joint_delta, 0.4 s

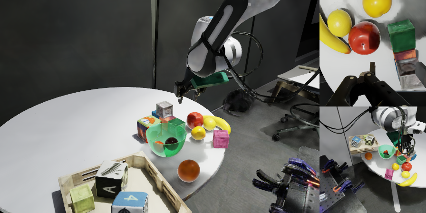R joints -13 31 -7 -119 1 167 14, 624 -238 154, 28 -17 -95, 54 84 1, 66. Camera 211 578 566, 50 -75 -44, -83 -56 0

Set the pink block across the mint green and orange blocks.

R505379452360570348643499
